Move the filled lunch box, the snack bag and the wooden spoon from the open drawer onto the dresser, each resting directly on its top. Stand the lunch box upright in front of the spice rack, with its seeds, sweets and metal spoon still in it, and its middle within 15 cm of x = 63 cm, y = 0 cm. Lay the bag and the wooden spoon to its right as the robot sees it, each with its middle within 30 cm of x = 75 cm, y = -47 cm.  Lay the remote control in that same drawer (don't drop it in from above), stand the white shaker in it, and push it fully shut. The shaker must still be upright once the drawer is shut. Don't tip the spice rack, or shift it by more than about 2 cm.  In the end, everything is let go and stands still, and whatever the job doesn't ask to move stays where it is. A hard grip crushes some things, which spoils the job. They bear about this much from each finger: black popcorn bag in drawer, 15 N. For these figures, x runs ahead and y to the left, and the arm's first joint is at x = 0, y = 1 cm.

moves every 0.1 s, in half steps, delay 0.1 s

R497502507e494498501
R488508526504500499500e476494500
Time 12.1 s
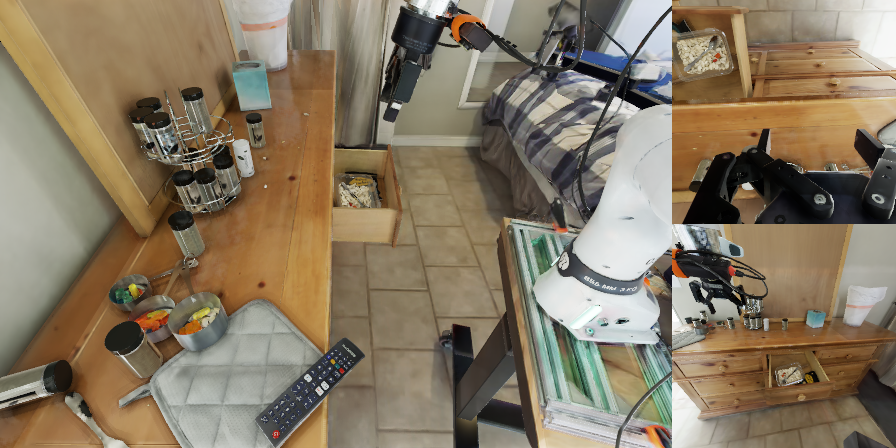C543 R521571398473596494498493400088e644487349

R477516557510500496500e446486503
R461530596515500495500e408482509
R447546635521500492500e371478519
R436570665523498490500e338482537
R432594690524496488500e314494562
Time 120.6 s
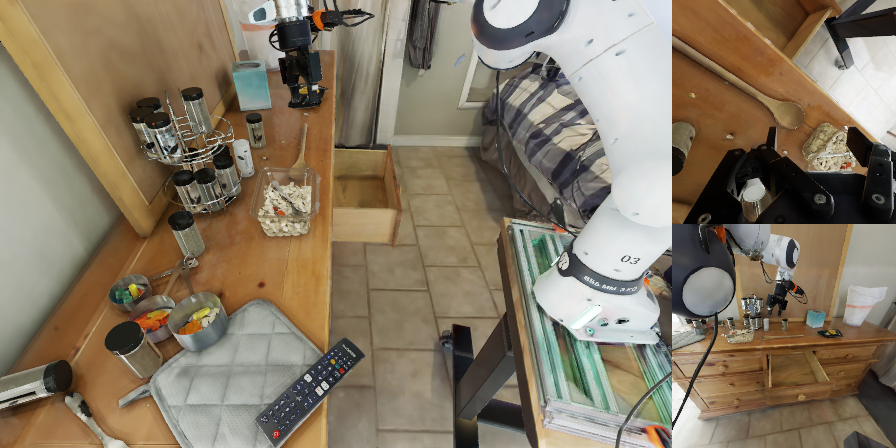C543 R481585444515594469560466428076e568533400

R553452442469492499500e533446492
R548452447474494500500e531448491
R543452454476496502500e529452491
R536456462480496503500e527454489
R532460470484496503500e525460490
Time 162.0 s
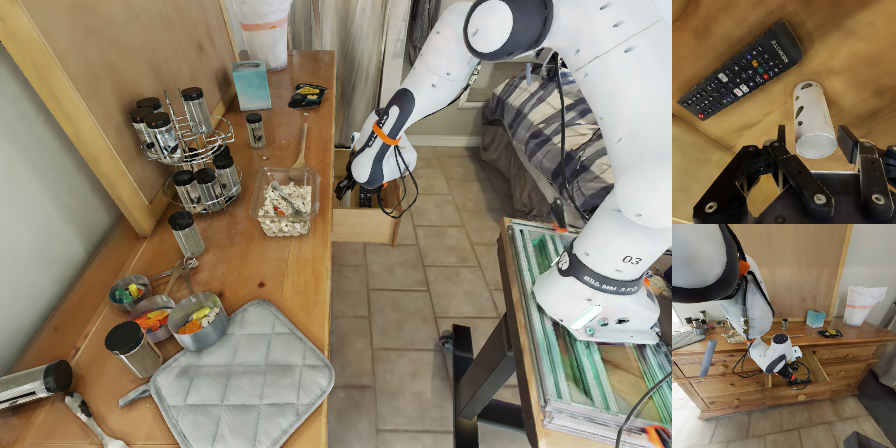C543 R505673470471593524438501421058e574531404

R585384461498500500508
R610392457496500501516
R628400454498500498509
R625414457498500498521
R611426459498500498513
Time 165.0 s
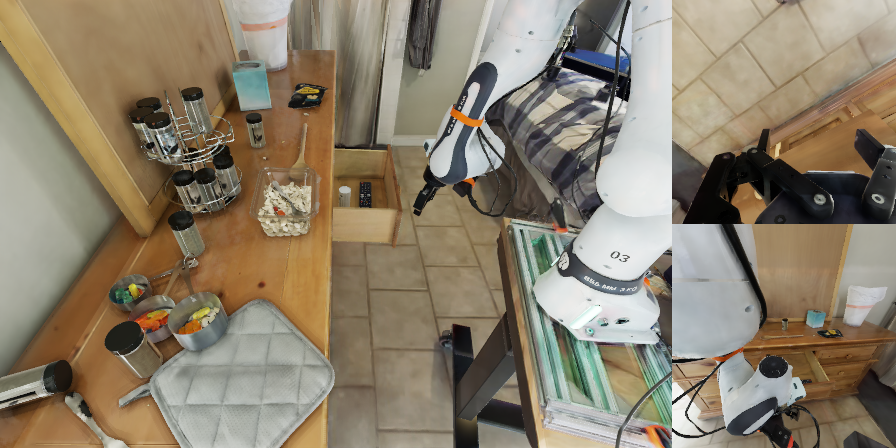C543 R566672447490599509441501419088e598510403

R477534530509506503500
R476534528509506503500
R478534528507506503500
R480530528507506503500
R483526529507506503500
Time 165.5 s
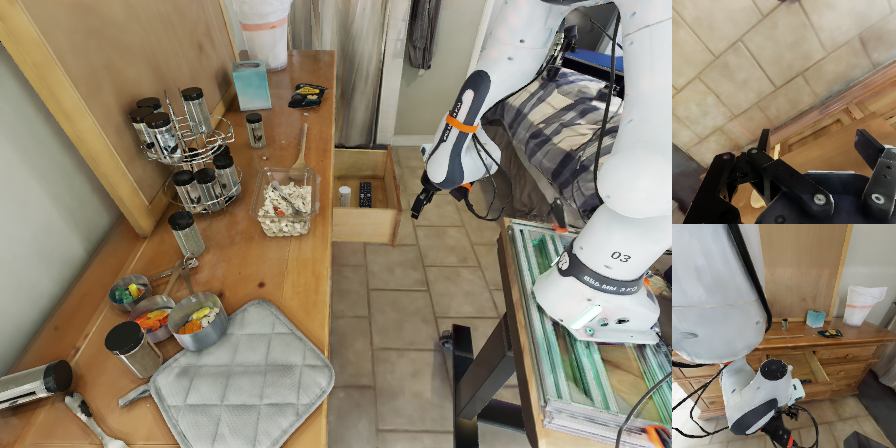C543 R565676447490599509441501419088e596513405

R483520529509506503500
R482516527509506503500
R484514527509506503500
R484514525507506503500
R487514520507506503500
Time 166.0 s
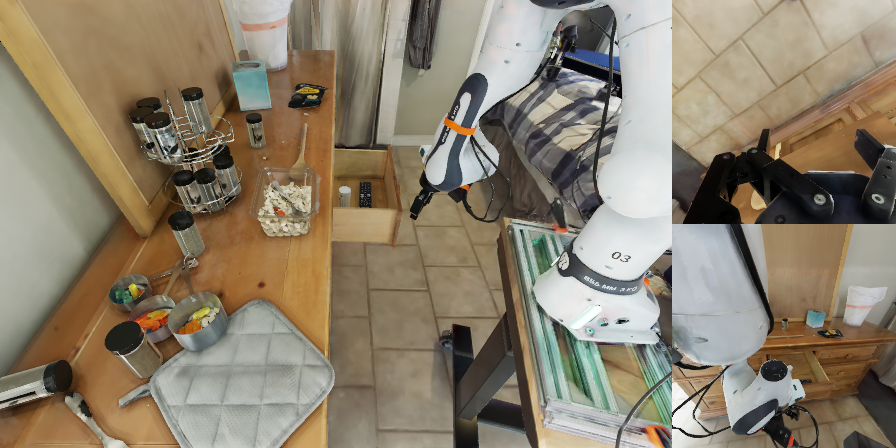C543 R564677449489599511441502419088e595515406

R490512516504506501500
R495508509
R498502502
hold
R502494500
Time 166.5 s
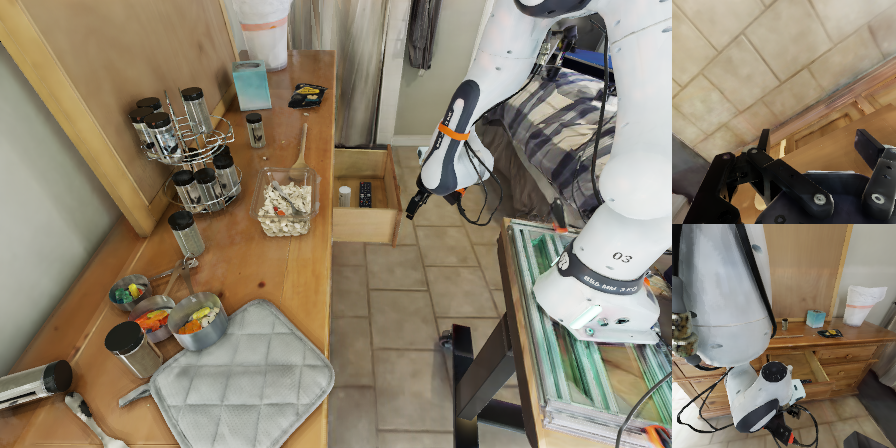C543 R563679451489598513439504421088e592518407

R504494499
R502494498
R502494498
R502494498
R502494498
R502494498
R502494498
R502496498
R501496496
R501498496
R503498495
R503498495
R501498496
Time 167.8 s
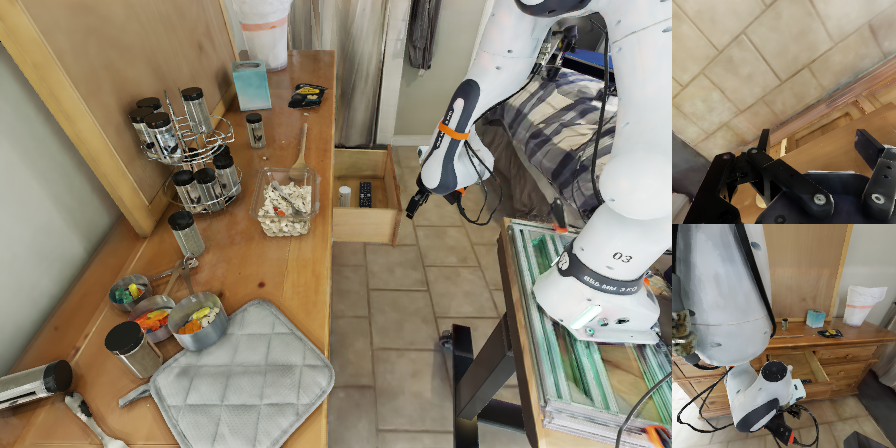C543 R563679451489598514439504421088e592517407

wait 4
R488502500
R478502500
R464500500498500502500
R452500502
R430502504499502508500
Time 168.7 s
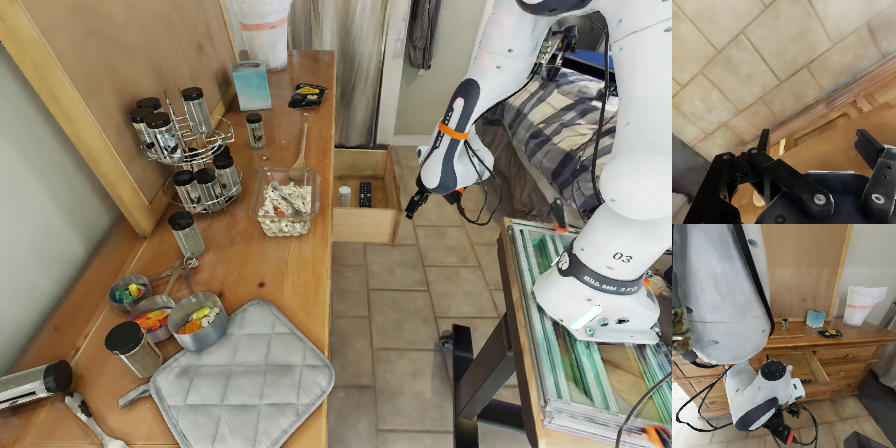C543 R561678451489598513439504421088e592517406

R416504506500504512500
R400506507503504516500
R382508508503506520500
R370510510504506524500
R364514513504508526500
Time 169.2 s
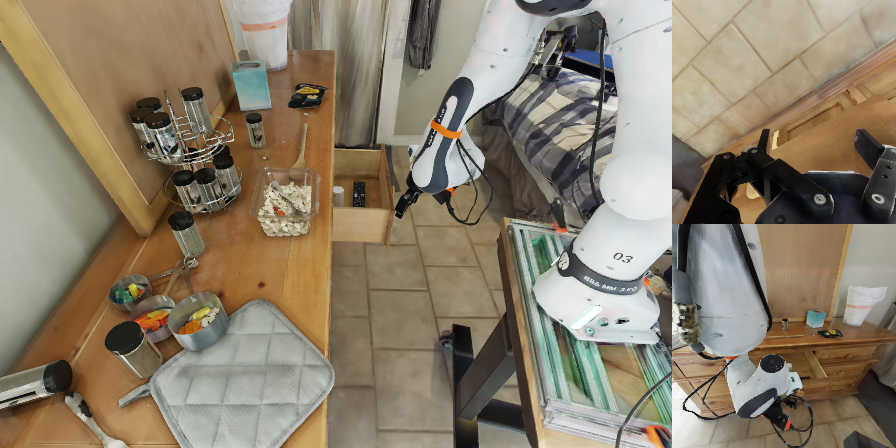C543 R552677450484598513439501421088e590518406

R365516515504508526500
R367518516504508526500
R369518516504510526500
R369518516505510528500
R369518516505510528500
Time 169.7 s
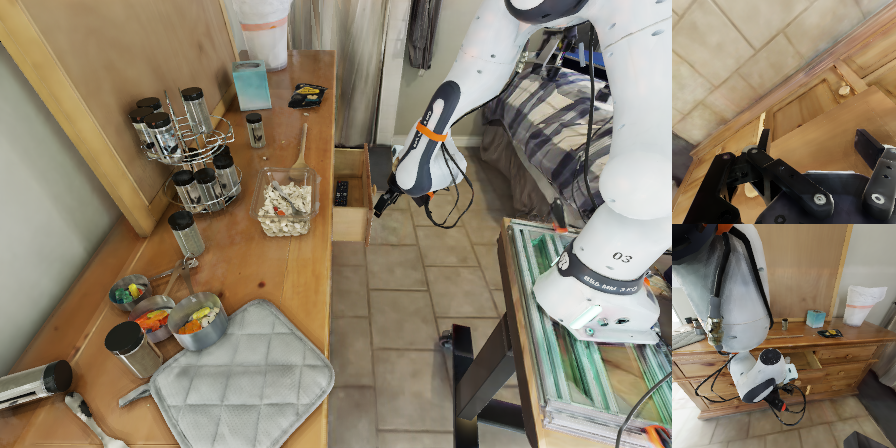C543 R535677450474596515437495422088e588522408

R369518516505510528500
R368516514505510528500
R367516514505510528500
R367516514505510528500
R367516514504510526500
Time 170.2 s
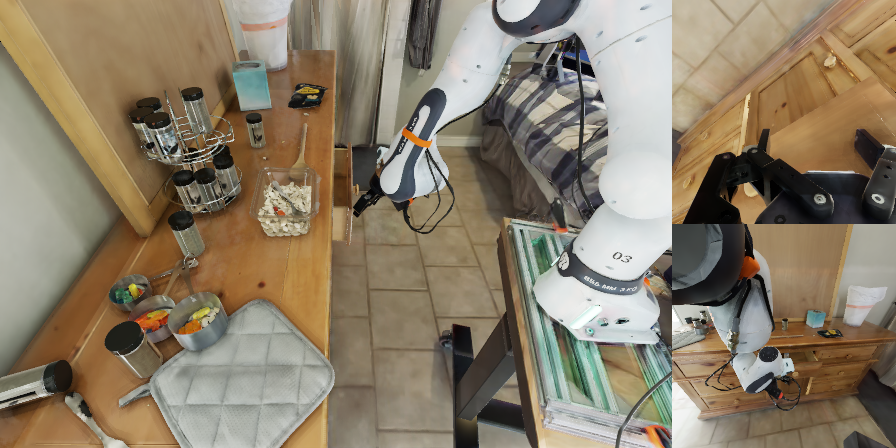C543 R518677451464592517436489424088e585528411

R374516513504510526500
R383516514504510524500
R397516513503510520500
R409514513502508514500
R419514512504508510500
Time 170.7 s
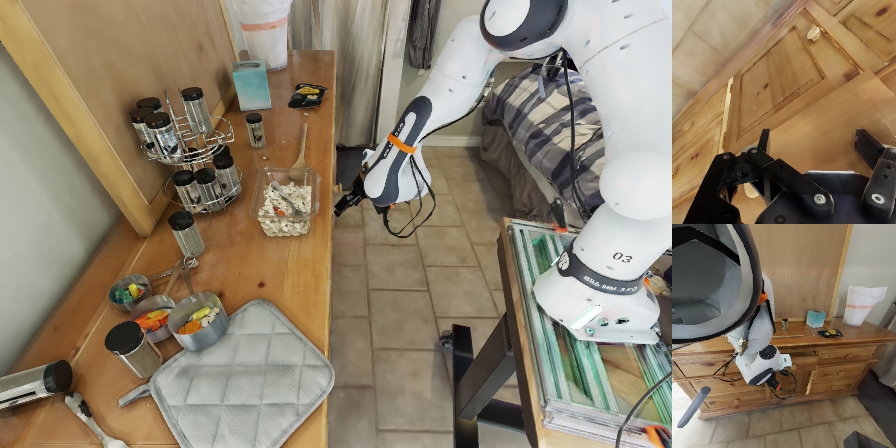C543 R503677451456588518436484425088e582535412

R427514512503506508500
R439514510503506508500
R443514512501504506500
R449514511501504506500
R449514511501504504500
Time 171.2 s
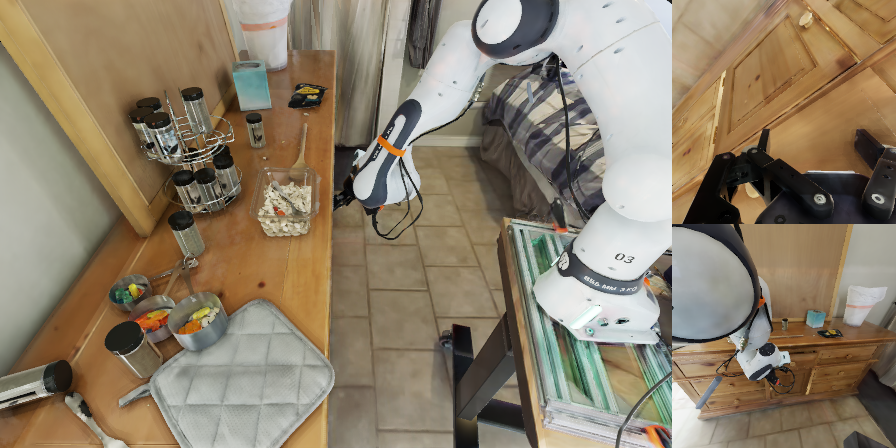C543 R496677452454587519436483426088e578537411

R455514510501504504500
R453514510501504504500
R453514510503504504500
R451514510503504504500
R455514510503504504500
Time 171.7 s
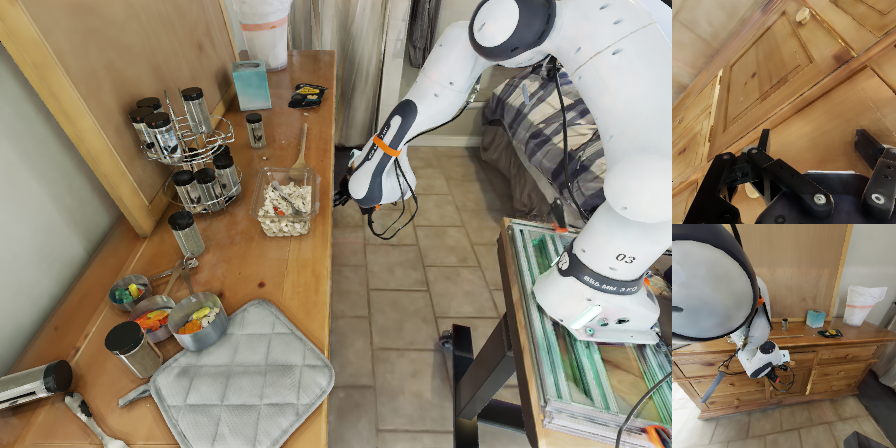C543 R493677452454587519436482425088e577538410

R459514511501504504500
R465514510501504504500
R469514509501504504500
R471514509501504504500
R471514509501504504500
R471514509501504504500
R471514509501504504500
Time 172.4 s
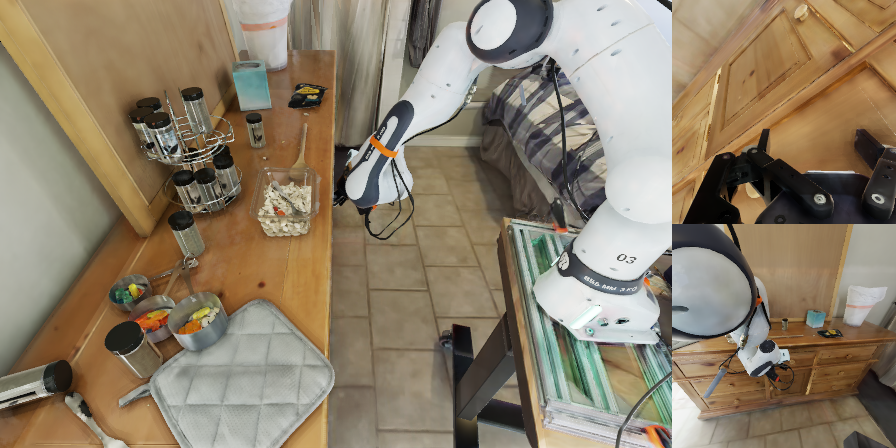C543 R491677452454587519435483426088e576538410

R471512509
R471510507
R471510507
R471510507
R490504504502502500500
R511498502501502496500
R530494499502502489500
R546488496502502488500
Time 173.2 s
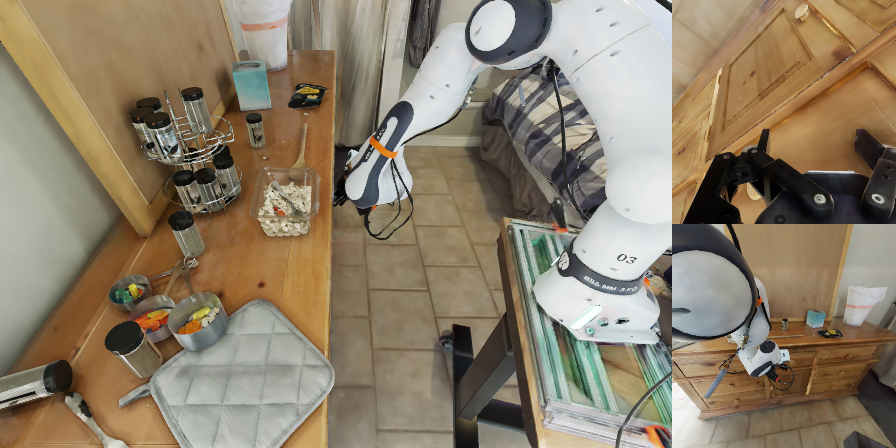C543 R492678452454587520435483426088e575538409

R558486492502502486500
R561484490500502486500
R561486488500502486500
R551488489498502488500
R545490488498500490500
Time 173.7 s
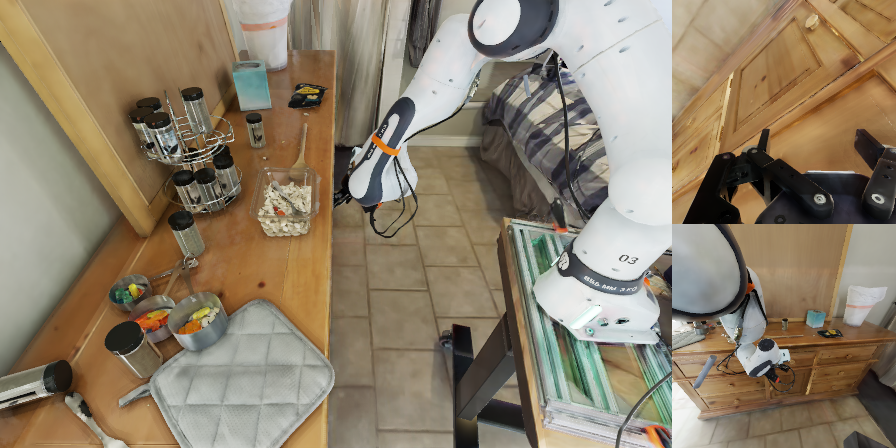C543 R497676452459589521434487426088e575534407

R541492489498500490500
R541494489498500490500
R541494489498502490500
R541494489498502490500
R535494490499500492500
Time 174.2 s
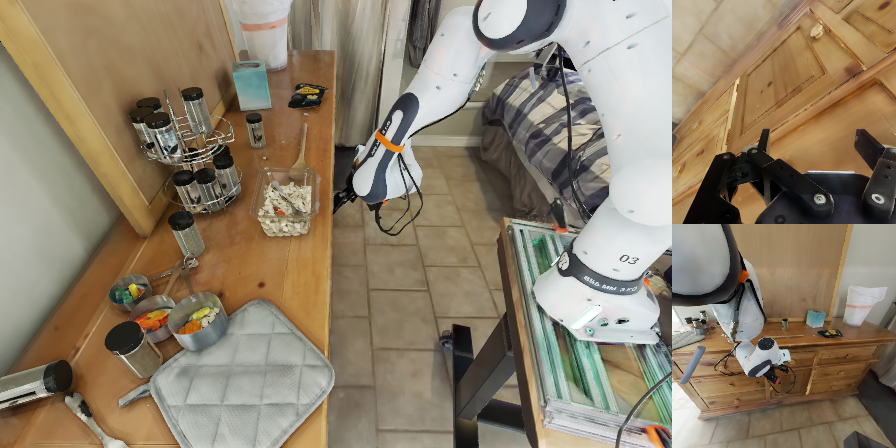C543 R501675452462590521433489426088e575531405

R529496491499500494500
R523498492
R521498494
R521500494
R519500495
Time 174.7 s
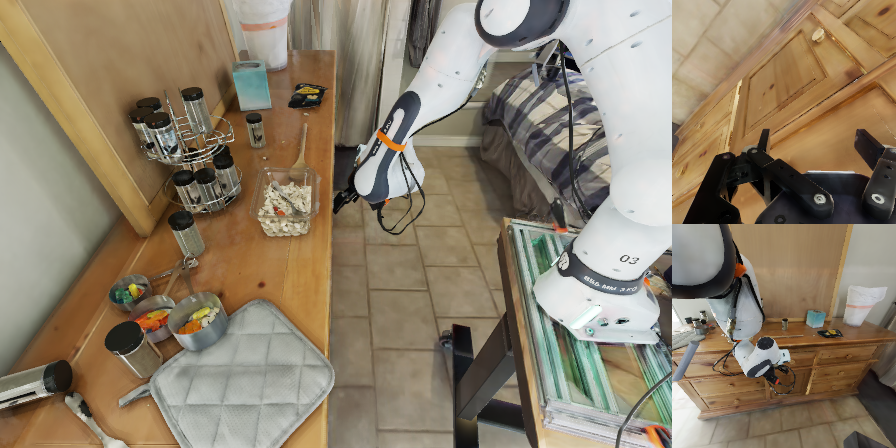C543 R503674451463591521433490426088e575529404

R517498495
R512498496
R504498497
hold
hold
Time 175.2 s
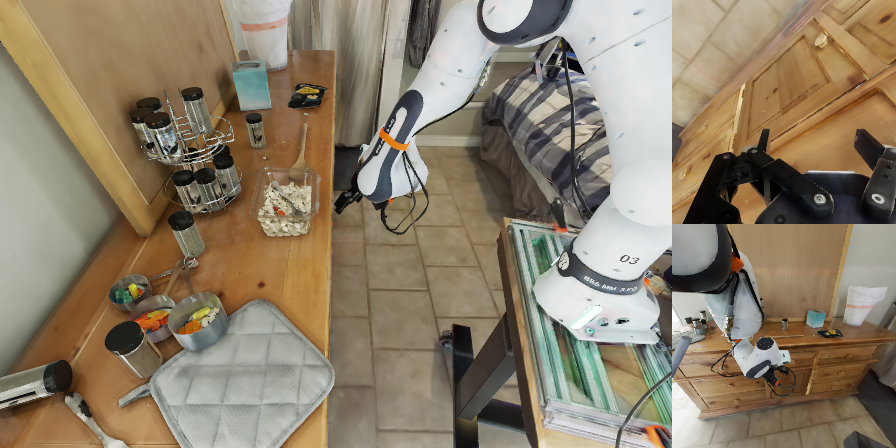C543 R506674451465591520433491427088e576528404

hold
hold
hold
hold
hold
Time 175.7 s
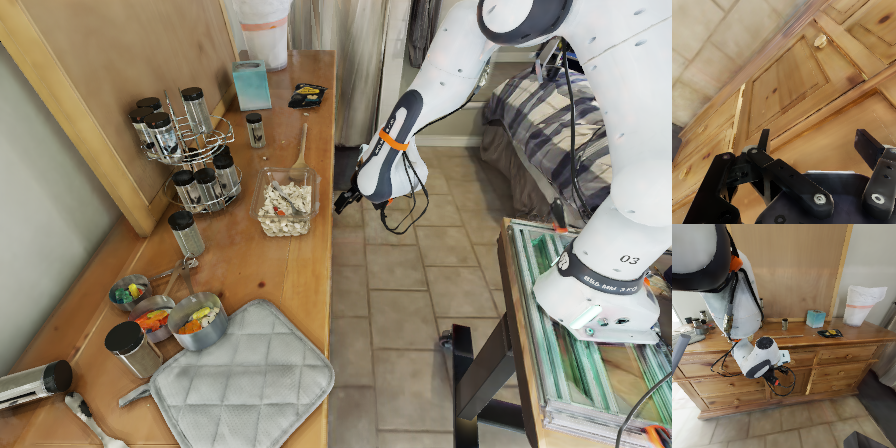C543 R506674451465591520433491427088e575528403

hold
hold
hold
hold
hold
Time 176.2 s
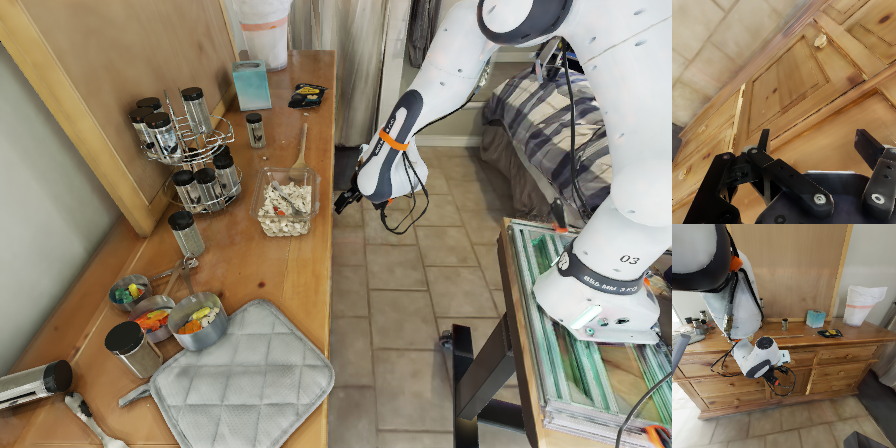C543 R506674451465591520433491427088e575528403

hold
hold
hold
hold
hold
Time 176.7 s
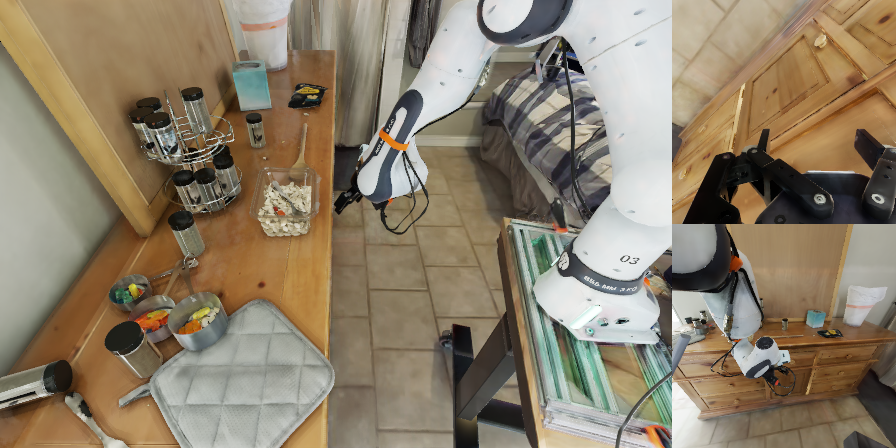C543 R506674451465591520433491427088e575528403

done
